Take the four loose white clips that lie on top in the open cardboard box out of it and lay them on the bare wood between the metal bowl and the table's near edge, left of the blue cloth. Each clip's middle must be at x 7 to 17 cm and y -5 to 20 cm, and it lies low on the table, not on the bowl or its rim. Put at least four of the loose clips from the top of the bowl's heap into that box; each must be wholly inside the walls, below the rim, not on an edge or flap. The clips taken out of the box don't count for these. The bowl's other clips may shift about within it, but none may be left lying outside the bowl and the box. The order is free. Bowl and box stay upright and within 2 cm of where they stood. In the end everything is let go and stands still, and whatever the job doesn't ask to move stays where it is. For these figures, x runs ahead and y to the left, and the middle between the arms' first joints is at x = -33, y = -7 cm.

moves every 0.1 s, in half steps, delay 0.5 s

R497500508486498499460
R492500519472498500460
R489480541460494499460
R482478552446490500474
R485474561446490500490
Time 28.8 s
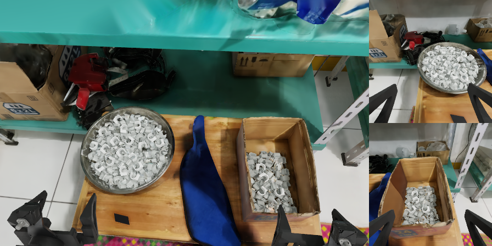C563 R553639273508540591600501491099e553647157 L435637282506538592600501493100e415647167

R483488560442490503500
R481498562438492505500
R503502562433490491500e744212705
R515528561431502488500e621256681
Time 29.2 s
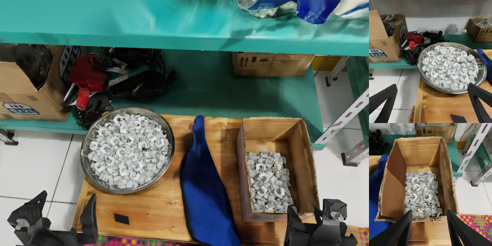C563 R551640275506566575600499493045e556645169 L435637282506538592600501493100e415647167

R516550569431514490500e517318655
R525580560461514487500
R513608533481512494500
R492614495484504497500
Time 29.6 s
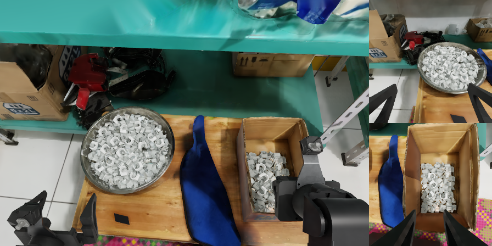C563 R542636286491589545600509501039e576627201 L435637282506538592600501493100e415647167

R489586491490502499500e481508510
R496546498e495488510
R508526503
R509506509
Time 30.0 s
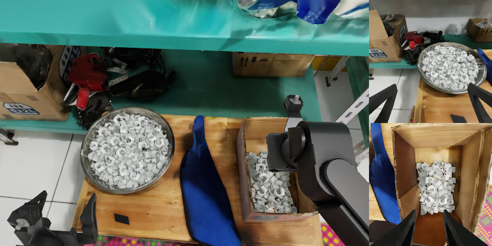C563 R543646299495599515600506495039e585598225 L435637282506538592600501493100e415647167

R506502505
R504500506
R502500506
R502500506
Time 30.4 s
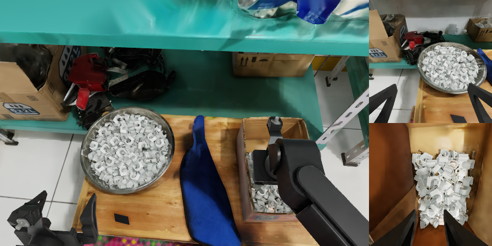C563 R540659296495599510600506496039e582601226 L435637282506538592600501493100e415647167

R502500506
R502498504
hold
hold
hold
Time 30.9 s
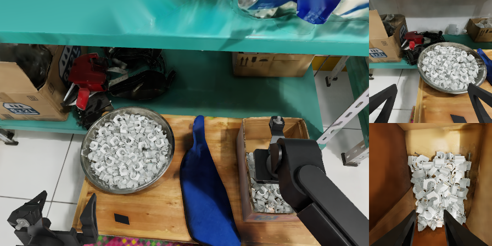C563 R541659297495599510600505495039e582601226 L435637282506538592600501493100e415647167

hold
R500510502
R500520502
R498530500
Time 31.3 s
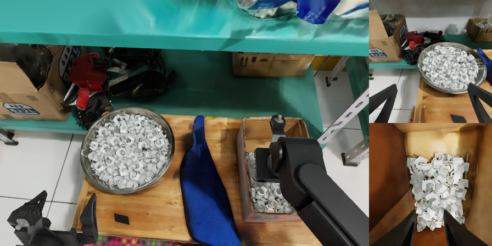C563 R542659297496599510600505494039e582600227 L435637282506538592600501493100e415647167

R492536499
R490536497e491500507
R491538491e492500505
R501530492
R498522498
R494520497
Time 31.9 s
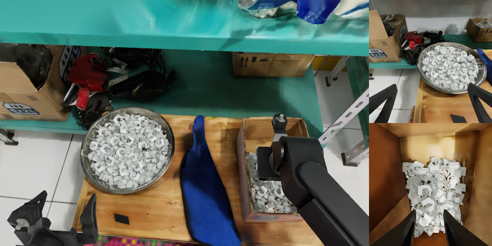C563 R543661299496599512600504494039e581600227 L435637282506538592600501493100e415647167

R492518497
R492512497
R492510495
R489508493500500502469
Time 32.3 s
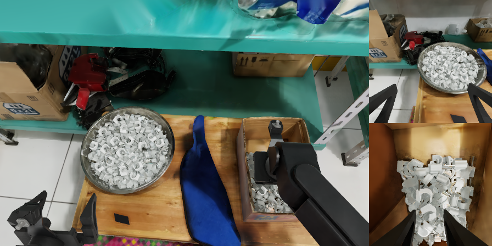C563 R543667299496599511600505494039e580601228 L435637282506538592600501493100e415647167

R489508493500500502469
R489510493498498502483
R489510491498498502487
R489510493498500502487
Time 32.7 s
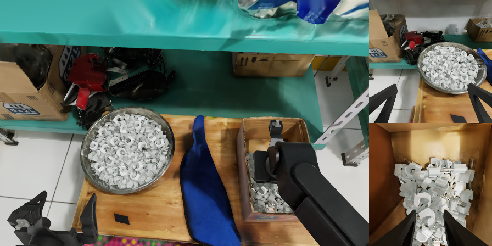C563 R543668299496599511600505494039e579601228 L435637282506538592600501493100e415647167

R491510491498498500487
R491508493
R493508493
R493510493
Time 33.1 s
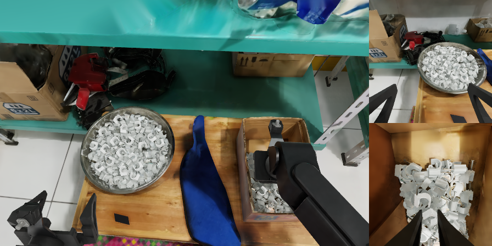C563 R543668299496599512600505494021e579601228 L435637282506538592600501493100e415647167

R493510493
R493510493
R493508493
R493508493
R495508492
R495510492
R497510492
R495510492
R495508492
R495508492
R500498496
R502486498
R506452498
R510416501
R511370509508498499490
R521340516512500499490
R485356517516490499490e532412521
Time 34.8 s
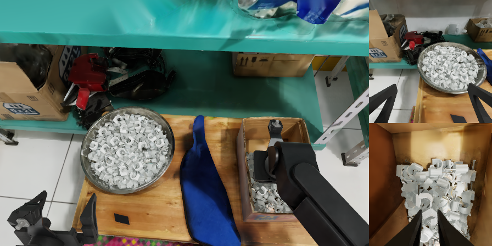C563 R543668299496599511600505494021e580601228 L435637282506538592600501493100e415647167

R446394504514482497490e507422532
R413446489509474493490
R387478487508472497490
R364502481506470498490
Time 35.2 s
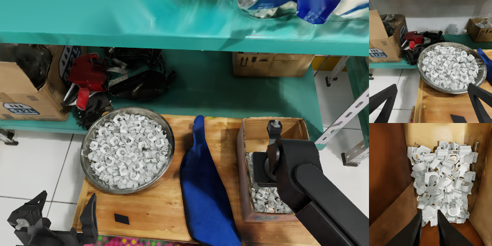C563 R540657294494600505600506494021e582597228 L435637282506538592600501493100e415647167

R370510483506470498490e427490544
R382524480504474498490e427490538
R394526485505476494490
R391522497510478497490
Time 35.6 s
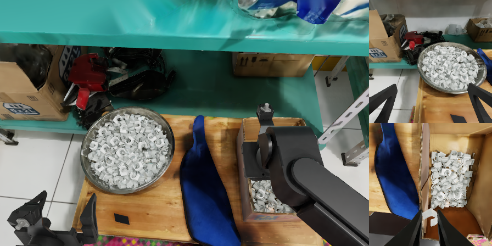C563 R529642294495599510600504505021e582587233 L435637282506538592600501493100e415647167

R399538494506482498490
R413558491502486496490
R425570494503488494490e414520505
R456566508504494496490e436514501
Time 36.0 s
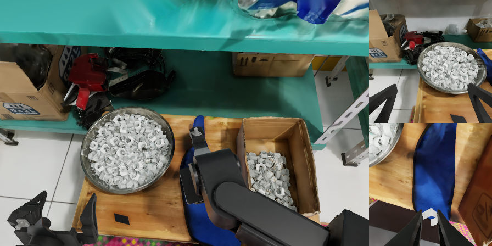C563 R501650286494599509596504526021e565591240 L435637282506538592600501493100e415647167

R485558515
R510546523501506494490
R516538521500504494490
R512522521
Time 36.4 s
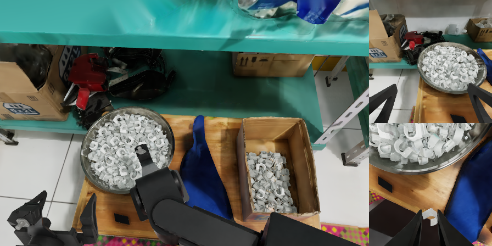C563 R477659282492599512591503541021e548595243 L435637282506538592600501493100e415647167

R514514523504504498490
R516508521504504498490
R513504517
R511498517
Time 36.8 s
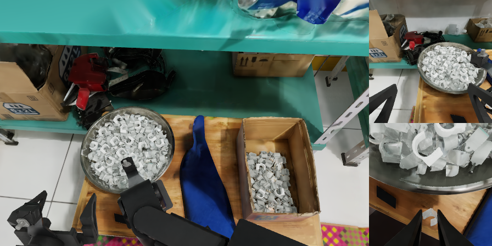C563 R470672281493599511589501545021e538600242 L435637282506538592600501493100e415647167

R511496517
R513496517502504498514
R513496517502504498512
R513496517502504498510
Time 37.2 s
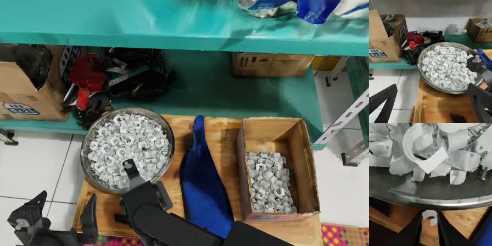C563 R470675282493599512590501544021e536601241 L435637282506538592600501493100e415647167

R507492511
R505494508
R504494506
R504496506
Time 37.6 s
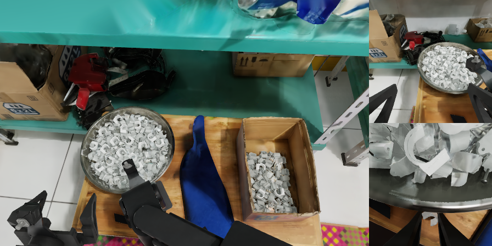C563 R470676282493599512590501544027e536602241 L435637282506538592600501493100e415647167

R502494504
R502494504
R500496502
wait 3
R504482504
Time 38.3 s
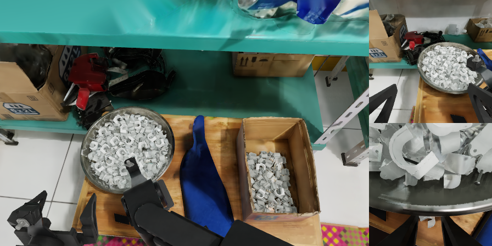C563 R471676283494599512590500543031e536601241 L435637282506538592600501493100e415647167

R509464507
R517424509502500502508
R520398504504500504508
R553400514509500507500
R584416519511500509500
R616436521511504507500
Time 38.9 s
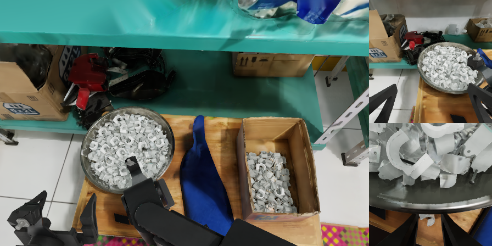C563 R472674284495599512591500542031e537600242 L435637282506538592600501493100e415647167

R620440522509506507500
R610442521511504509500
R610442525513506509500
R620454522511508509500
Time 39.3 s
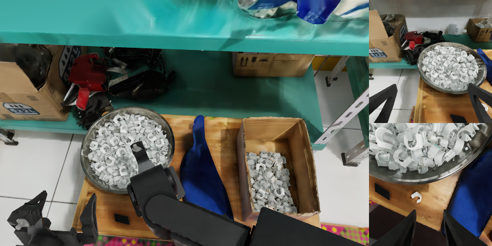C563 R481657286494599515591500541038e549592244 L435637282506538592600501493100e415647167

R625460526513508507500
R627472528513508507500
R623480528513508509500
R597520530509510507500
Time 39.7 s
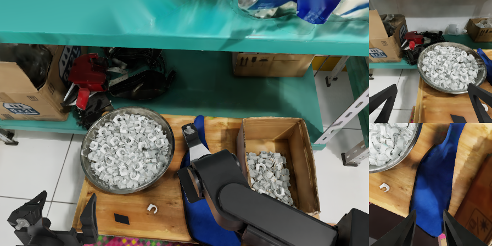C563 R509646292490597522593501536038e574586238 L435637282506538592600501493100e415647167

R573558532504510504500e514536475
R534604523496508500500e480558496
R506622522494506500500
R483596515
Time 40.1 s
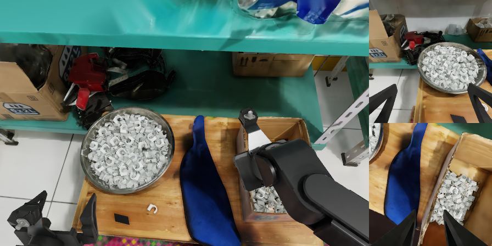C563 R530640297486594530594503534038e590583229 L435637282506538592600501493100e415647167

R491574507
R504556498
R501548494
R491532493
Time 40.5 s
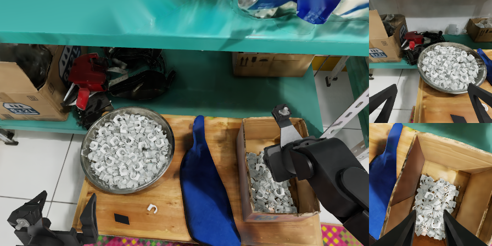C563 R542649303484592536595505530038e594586224 L435637282506538592600501493100e415647167

R489522493
R491518491
R491518491
R491518491
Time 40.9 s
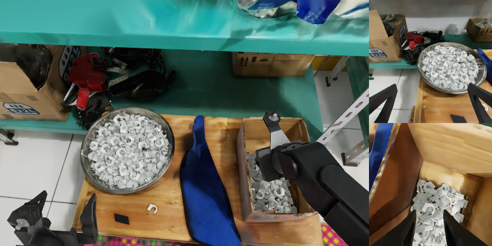C563 R542660306484592535596505529038e589591227 L435637282506538592600501493100e415647167

R491518491
R491514493
R496506498
hold
hold
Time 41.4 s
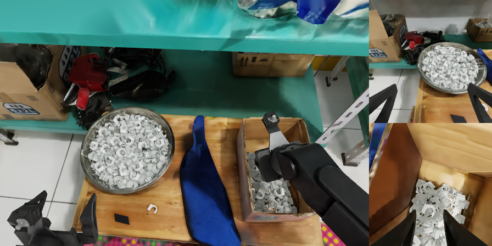C563 R541661306484592535596505529038e588592227 L435637282506538592600501493100e415647167

hold
hold
R500506500
R500512500
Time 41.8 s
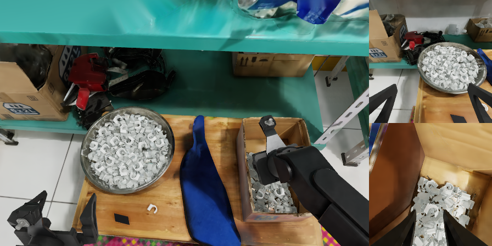C563 R540663305484593534595505529038e587593227 L435637282506538592600501493100e415647167

R500520498
R502524496
R502522496
R502520498
R502514498
R502512496
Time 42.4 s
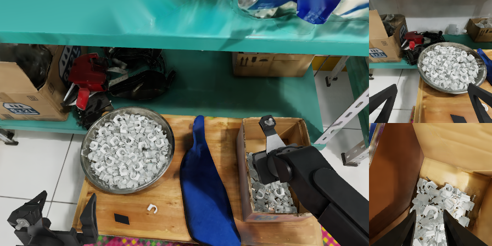C563 R540665306484592535595505530038e587593227 L435637282506538592600501493100e415647167

R502508498
R502506498
R500504498500500500470
R498502498500500500470
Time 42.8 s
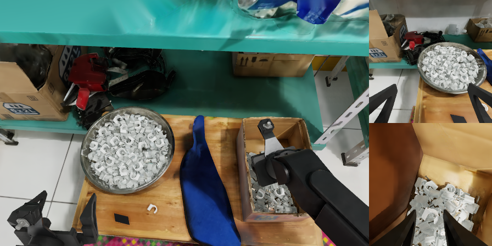C563 R541668305484593534595505529038e586594227 L435637282506538592600501493100e415647167

R498504496500500500483
R498502498500500500486
R498502496500500500486
R498502496500500500486
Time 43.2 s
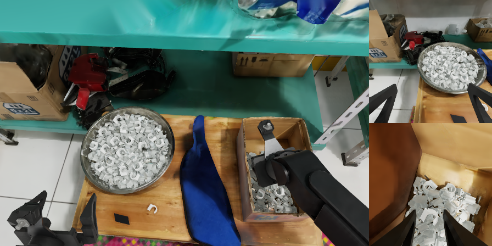C563 R541669305484593534595505529032e585595227 L435637282506538592600501493100e415647167

R498502496
R500504498
R502504498
R500504496
R498502496
R500504498
R502504498
R500504498
R500502498
hold
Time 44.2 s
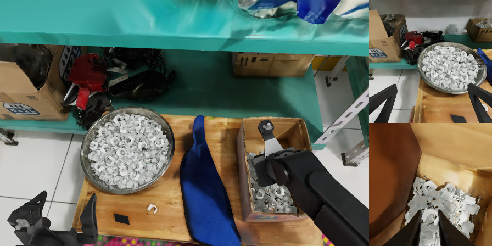C563 R541669306485592535596505529023e586595227 L435637282506538592600501493100e415647167

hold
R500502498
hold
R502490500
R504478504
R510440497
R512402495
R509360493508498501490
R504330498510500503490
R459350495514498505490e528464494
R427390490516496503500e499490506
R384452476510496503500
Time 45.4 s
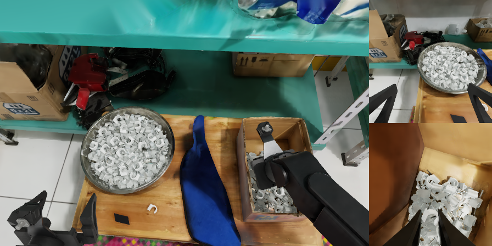C563 R541666300486594530596505529023e588593226 L435637282506538592600501493100e415647167

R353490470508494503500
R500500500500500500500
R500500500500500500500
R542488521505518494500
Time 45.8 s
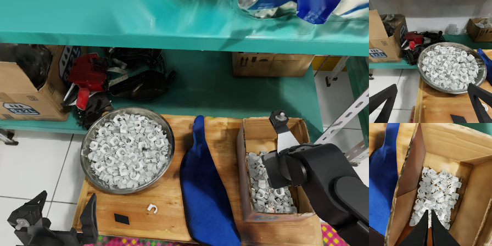C563 R540645298489594533597503526005e594588224 L435637282506538592600501493100e415647167

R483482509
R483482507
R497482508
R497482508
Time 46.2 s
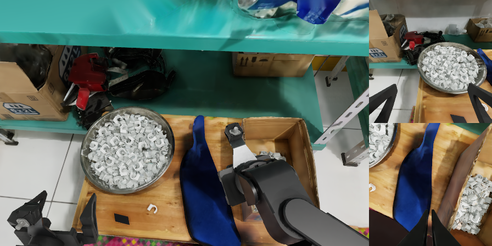C563 R524645292487593534596503529005e587592228 L435637282506538592600501493100e415647167

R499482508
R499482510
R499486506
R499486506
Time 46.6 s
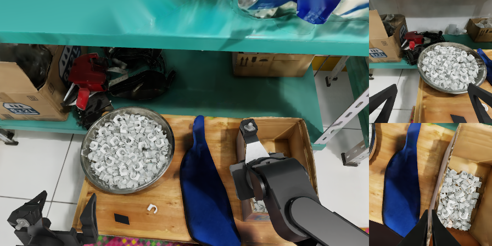C563 R526645294490593536597501524005e588592227 L435637282506538592600501493100e415647167

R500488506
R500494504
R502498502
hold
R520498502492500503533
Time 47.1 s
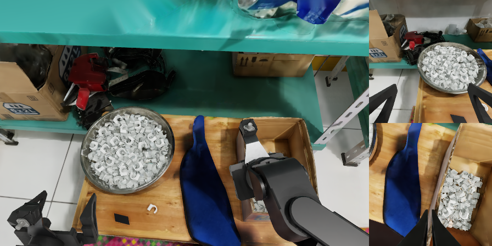C563 R526645294490593536597501525005e588591227 L435637282506538592600501493100e415647167

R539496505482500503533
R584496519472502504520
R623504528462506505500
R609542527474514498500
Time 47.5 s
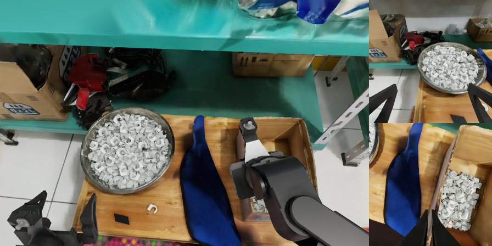C563 R526644294490593536597501525005e588590227 L435637282506538592600501493100e415647167

R566576517488514497500
R522588494492506499500
R503592486492504499500
R497568488494502499500
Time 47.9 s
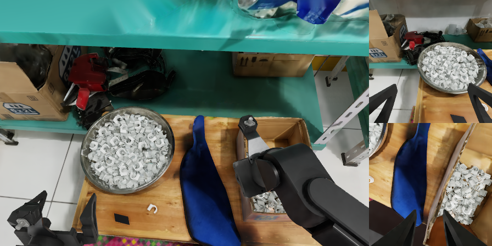C563 R529643292481597517594512533037e590588227 L435637282506538592600501493100e415647167

R503548494
R510530495
R507526493
R505524492
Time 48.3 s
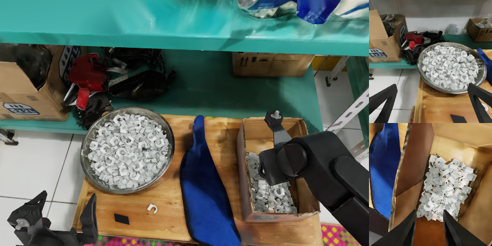C563 R540653296481598512595515526037e591588226 L435637282506538592600501493100e415647167

R505522492
R503522492
R503522492
R501518494
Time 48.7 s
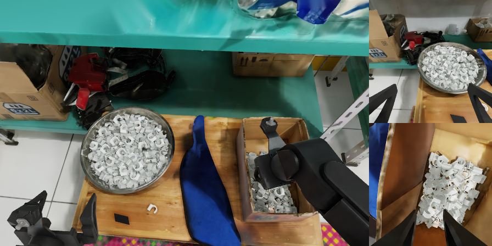C563 R539658296481598511595515526037e589591227 L435637282506538592600501493100e415647167

R502508498
hold
hold
hold
R502506498
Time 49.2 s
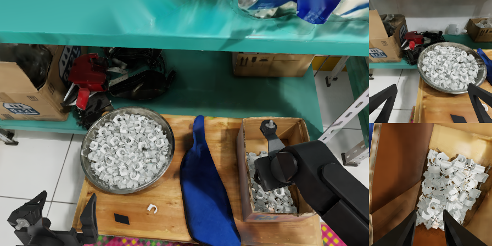C563 R539660295482598510596515525037e589591226 L435637282506538592600501493100e415647167

R502514498
R503524494
R503528494
R501526494
R500520498
R500516498
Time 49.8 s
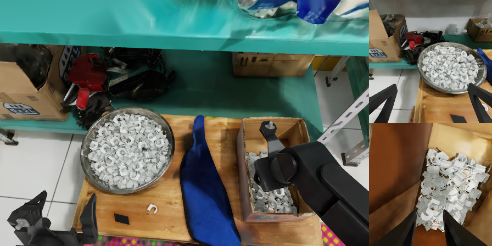C563 R540661295482598510596515525037e588592226 L435637282506538592600501493100e415647167

R500516498
R502516498
R502512498
R500506498
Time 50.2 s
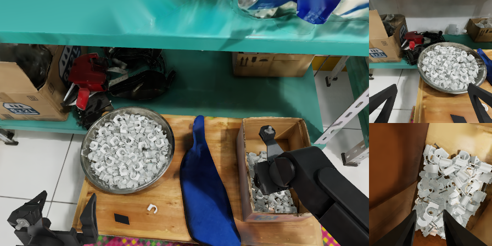C563 R540665294482598510596515525037e588594226 L435637282506538592600501493100e415647167

R500504498
R500504498500498500470
R500502498500500500470
R500502498498500498483
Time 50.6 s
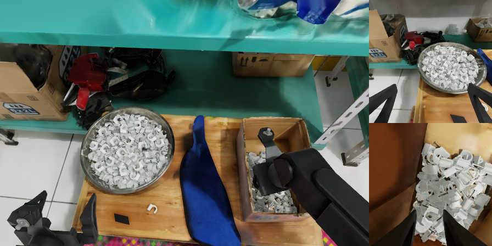C563 R540668294482598510596515525037e587595226 L435637282506538592600501493100e415647167

R500502498498500500489
R500502498500500500489
R500502498500500500489
hold
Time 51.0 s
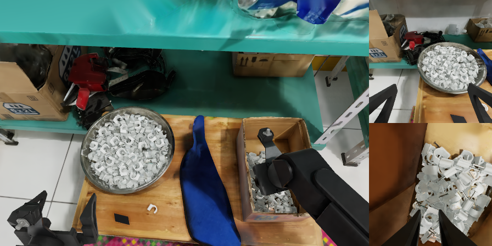C563 R540668294482598510596515526022e587595226 L435637282506538592600501493100e415647167

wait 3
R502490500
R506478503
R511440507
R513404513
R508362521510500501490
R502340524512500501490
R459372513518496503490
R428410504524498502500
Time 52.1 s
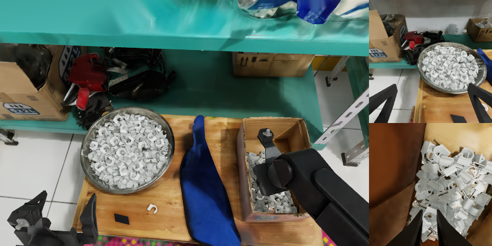C563 R540668292483598506596515525019e588593226 L435637282506538592600501493100e415647167

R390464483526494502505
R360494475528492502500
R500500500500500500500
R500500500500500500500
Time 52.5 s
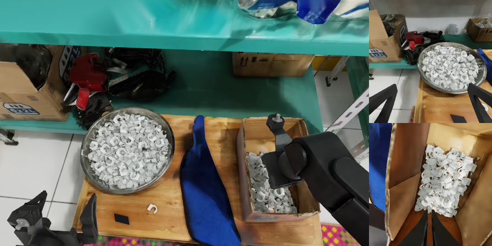C563 R541648294485599508596513523004e591587227 L435637282506538592600501493100e415647167

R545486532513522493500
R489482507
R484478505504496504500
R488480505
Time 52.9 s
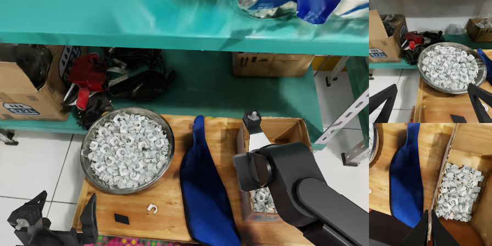C563 R523643291485597521596509526004e587588229 L435637282506538592600501493100e415647167

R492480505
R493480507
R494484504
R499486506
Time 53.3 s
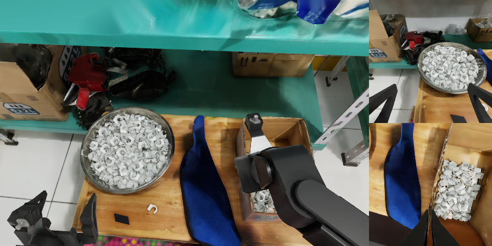C563 R528645293489597524598506520004e587589229 L435637282506538592600501493100e415647167

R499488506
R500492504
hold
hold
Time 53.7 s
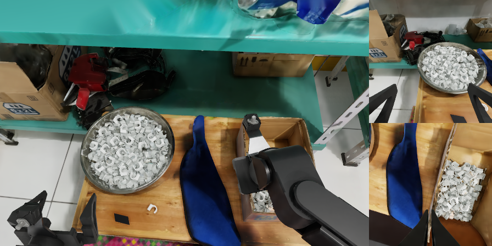C563 R527644293489596524598506521004e587589229 L435637282506538592600501493100e415647167

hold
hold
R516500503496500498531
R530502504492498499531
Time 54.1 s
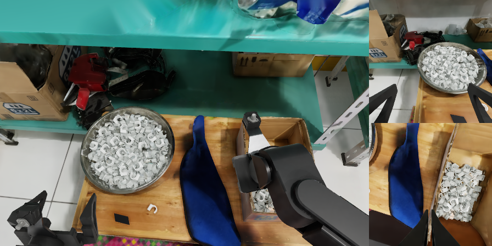C563 R527643293488596525598507521004e587588229 L435637282506538592600501493100e415647167

R567508511484500497518
R608518515475502494500
R614540519479510492500
R587560513483512493500e508488497
R540584495488506497500e494508502
R527594490495504492500
